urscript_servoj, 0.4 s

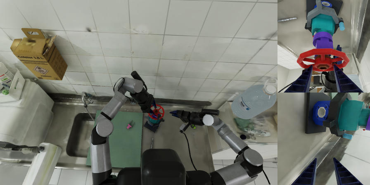R joints -44 -84 45 -100 -131 37 113, 450 -189 116, 33 73 -61, 20 57 79, 35. L joints -115 36 -84 -44 140 88 -17, 430 -48 250, -18 -46 -87, 93 -36 -1, 45. Camera 58 50 1170, 48 0 -88, -2 -100 -1
servoj([-0.7604, -1.4645, 0.7870, -1.7521, -2.2894, 0.6541, 1.9636]) # right
rq_move(168) # right
servoj([-1.9989, 0.6220, -1.4593, -0.7599, 2.4475, 1.5404, -0.2975]) # left
rq_move(145) # left

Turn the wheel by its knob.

servoj([-0.7966, -1.4993, 0.7605, -1.7813, -2.2788, 0.7069, 1.9348]) # right
rq_move(169) # right
servoj([-2.0196, 0.6243, -1.4518, -0.7230, 2.4508, 1.5828, -0.2724]) # left
rq_move(146) # left
